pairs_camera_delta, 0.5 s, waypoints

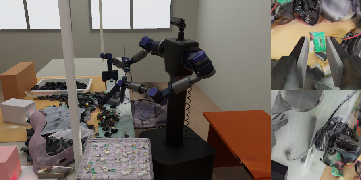R -238 -23 2325, 2 95 33, -94 13 -32, 90. L -303 143 2053, -60 64 47, 34 -33 88, 19. Camera 892, 0 -94 -34

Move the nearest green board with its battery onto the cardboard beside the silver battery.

R: position x=+0 y=+0 z=+0 rotation rx=-0.1 ry=+0.0 rz=+0.1 | L: position x=-16 y=+20 z=-33 rotation rx=+0.4 ry=-0.2 rz=+0.1 grip=-2
